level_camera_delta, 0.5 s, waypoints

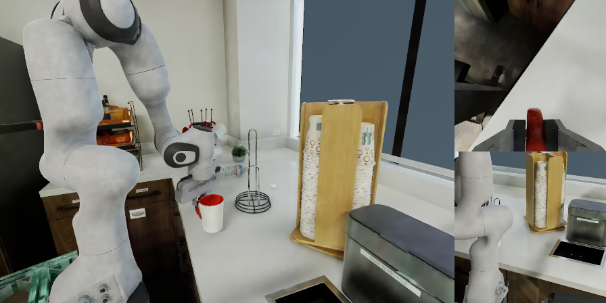R -125 390 758, -14 98 10, 61 1 80, 16. Camera 506, -1 26 97, 100 4 0

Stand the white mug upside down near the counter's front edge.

R471505517501488501484
